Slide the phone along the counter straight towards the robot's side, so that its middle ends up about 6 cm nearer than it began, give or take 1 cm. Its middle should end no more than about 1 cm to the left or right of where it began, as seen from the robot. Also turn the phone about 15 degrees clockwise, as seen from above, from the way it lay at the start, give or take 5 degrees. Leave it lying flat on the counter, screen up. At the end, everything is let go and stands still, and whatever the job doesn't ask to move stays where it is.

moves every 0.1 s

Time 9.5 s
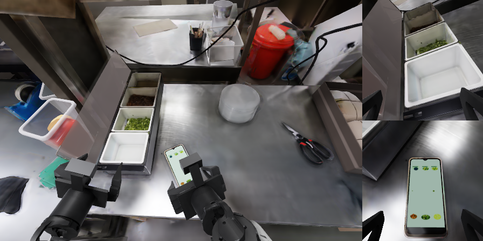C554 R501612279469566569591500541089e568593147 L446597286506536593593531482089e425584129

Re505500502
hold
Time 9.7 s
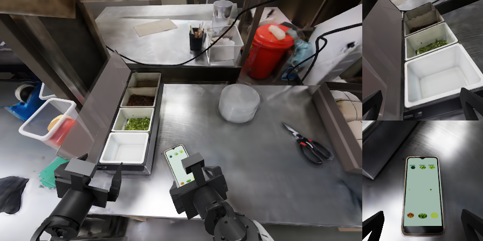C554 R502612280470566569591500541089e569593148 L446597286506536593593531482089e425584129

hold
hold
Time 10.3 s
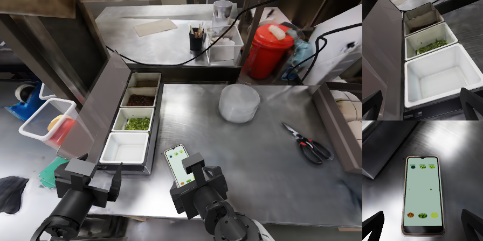C554 R502613280469566568591500541089e569593148 L446597286506536593593531482089e425584129

hold
hold
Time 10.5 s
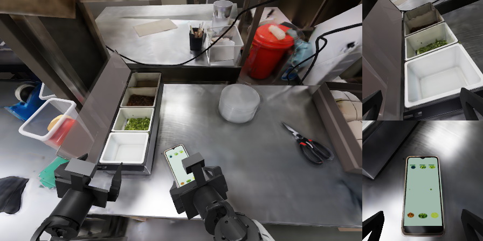C554 R502613280469566568591500541089e569593148 L446597286506536593593531482089e425584129

hold
hold
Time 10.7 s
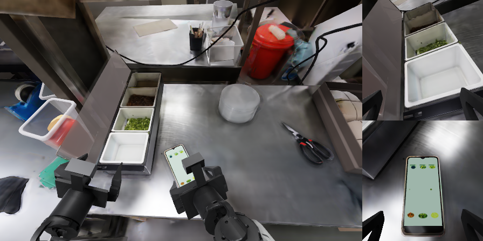C554 R502613280469566568591500541089e569593148 L446597286506536593593531482089e425584129

hold
hold
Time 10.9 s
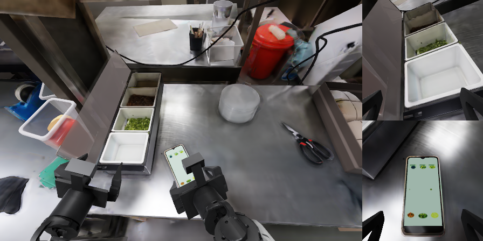C554 R502613280469566568591500541089e569593148 L446597286506536593593531482089e425584129

hold
hold
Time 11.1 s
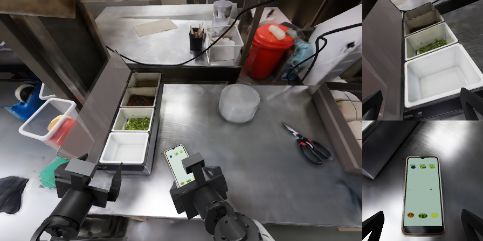C554 R502613280469566568591500541089e569593148 L446597286506536593593531482089e425584129

done
